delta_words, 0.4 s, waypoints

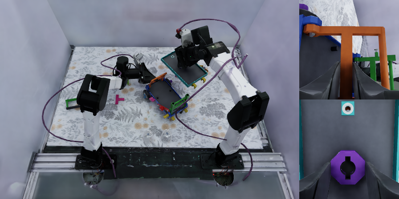R 154 693 614, -40 71 58, 82 -1 57, 42. L 23 818 609, 97 15 18, 19 -94 -28, 14. Camera 937, -1 86 50, 100 1 0

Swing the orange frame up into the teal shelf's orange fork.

R right 0 tipaway 0 close 42 L left 3 tipaway 0 close 14
